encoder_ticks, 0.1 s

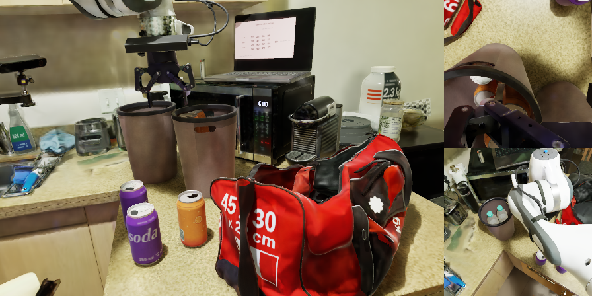R joints 7 -6 11 -116 3 113 -30, 512 178 288, 4 3 -100, -74 67 -1, 89. Camera 95 -487 438, 63 70 -33, 73 -68 -5
2126,1979,2176,731,2079,3339,1703,89

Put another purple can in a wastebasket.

2132,1889,2176,580,2099,3388,1701,89
